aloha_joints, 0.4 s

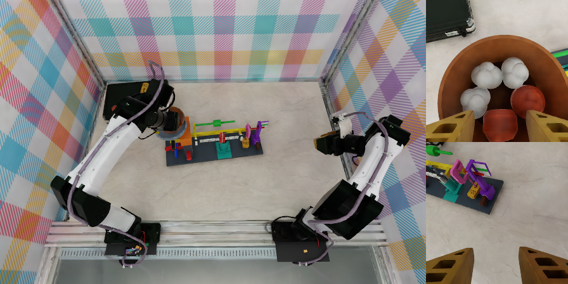R joints -41 77 74 -82 -50 -64, 256 -355 241, 54 54 -64, 51 -82 -25, 36. L joints -29 85 92 -68 -11 -19, 324 167 262, 51 -6 -86, -12 -99 0, 41. Camera -163 1 960, 50 1 -87, -1 -100 -1
[-0.504, 1.476, 1.605, -1.181, -0.197, -0.332, 0.44, -0.712, 1.345, 1.287, -1.427, -0.872, -1.117, 0.38]

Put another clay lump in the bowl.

[-0.504, 1.525, 1.788, -1.314, -0.194, -0.333, 0.50, -0.712, 1.345, 1.287, -1.427, -0.872, -1.117, 0.38]
